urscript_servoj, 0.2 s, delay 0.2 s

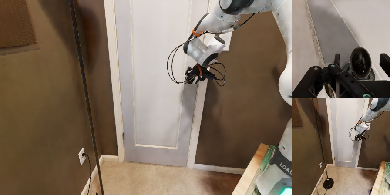R joints -29 39 -9 -99 59 166 -31, 607 -481 893, 53 -21 -82, 74 59 33, 65. Camera 56 484 1231, 66 -63 -40, -69 -73 0
servoj([-0.4996, 0.6846, -0.1527, -1.7332, 1.0309, 2.8981, -0.5330])
rq_move(62)

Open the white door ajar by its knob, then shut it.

servoj([-0.5267, 0.7157, -0.1258, -1.6847, 1.0506, 2.8900, -0.5675])
rq_move(63)
